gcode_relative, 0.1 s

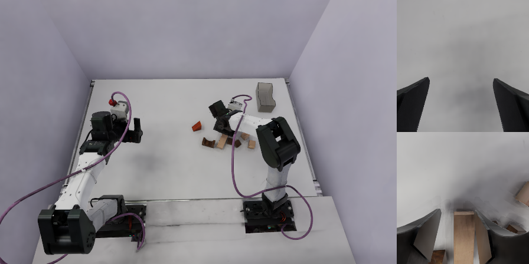R 384 -162 33, 53 -25 -81, -44 -90 -1, 47. L 310 263 168, 78 -25 -57, -25 -96 8, 91. Camera -166 18 952, 51 -4 -86, -4 -100 3

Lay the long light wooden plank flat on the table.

T1 G91 G1 X-0.2 Y-0.2 Z-2.2 A-0.2 B0.1 C0.0 S48.3
